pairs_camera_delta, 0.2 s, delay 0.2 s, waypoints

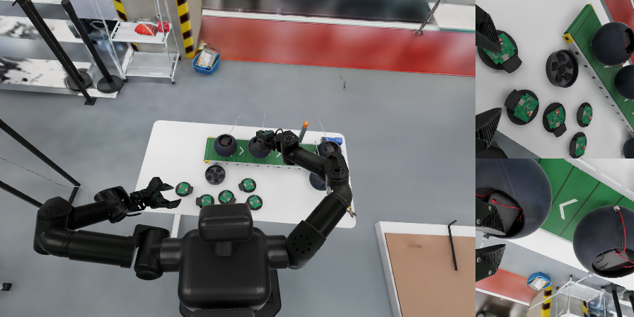R 113 -118 1466, -31 -17 94, -33 -90 -27, 14. L -296 175 1329, 56 -2 83, 59 71 -38, 72. Camera 1395, 1 -48 -88

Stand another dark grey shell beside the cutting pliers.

R: position x=-4 y=+3 z=+14 rotation rx=-0.4 ry=-0.1 rz=+0.1 grip=-11 | L: position x=-1 y=+0 z=+0 rotation rx=+0.0 ry=-0.1 rz=+0.1 grip=-1
